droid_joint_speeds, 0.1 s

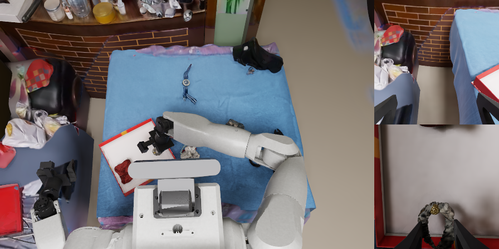R joints -52 -24 81 93 11 -33 70, 453 98 75, -14 26 -96, 87 50 1, 34. L joints -38 12 34 -121 20 23 22, 382 482 160, 93 0 -37, 0 -100 0, 89. Camera -35 -30 1343, 43 0 -90, -5 -100 -2

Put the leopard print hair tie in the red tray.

[0.10, 0.13, -0.05, -0.13, -0.01, -0.24, -0.12, 0.68, 0.00, 0.00, 0.00, 0.00, 0.00, 0.00, 0.00, 0.01]
